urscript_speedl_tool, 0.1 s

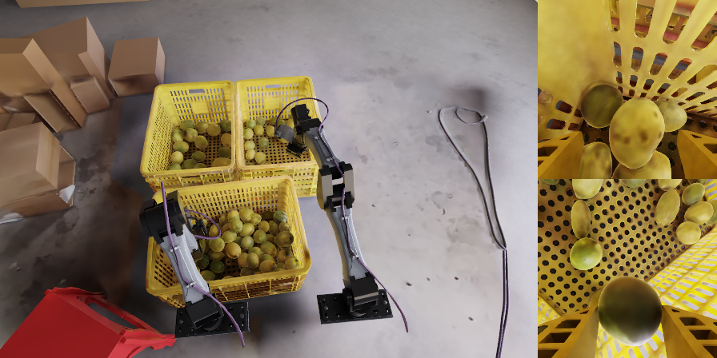R 98 950 761, -11 90 41, 44 -33 83, 44. L -321 1059 456, -27 70 66, 92 -3 40, 67. Camera 1158, -1 84 54, 100 1 0

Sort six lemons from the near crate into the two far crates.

speedl(in_tool([-0.027, -0.030, 0.075, 0.06, -0.03, -0.06]), a=5) # right
rq_move(195) # right
speedl(in_tool([-0.003, -0.005, 0.011, 0.00, 0.00, 0.00]), a=5) # left
rq_move(75) # left
